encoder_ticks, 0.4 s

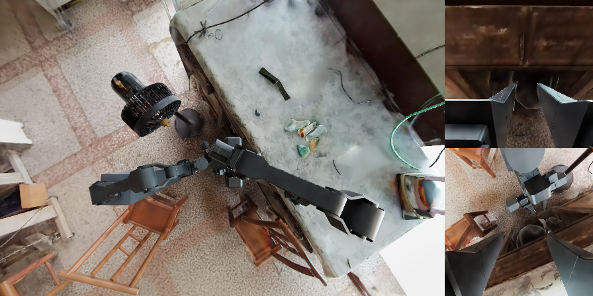R joints 64 94 63 -50 -4 -27, 127 -115 310, -1 16 -99, 100 2 0, 59. L joints -73 155 62 65 -12 -6, 182 -82 106, 44 -77 -46, -86 -50 1, 30. Camera 133 -78 937, 8 -1 -100, 1 -100 1
2773,3115,2759,1475,1997,1738,59,1217,3807,2750,2784,1914,1974,30

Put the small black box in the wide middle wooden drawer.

done
